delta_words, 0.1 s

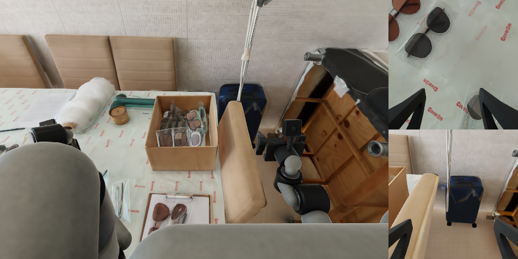R 257 457 422, -1 18 98, 100 -4 1, 89. L -439 543 396, -31 83 46, 85 3 52, 58. Base. Camera 683, 0 72 70, 100 0 0

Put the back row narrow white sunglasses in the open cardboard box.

R close 1 L left 41 down 11 near 31 ccw 2 tipright 1 open 1 B500500500
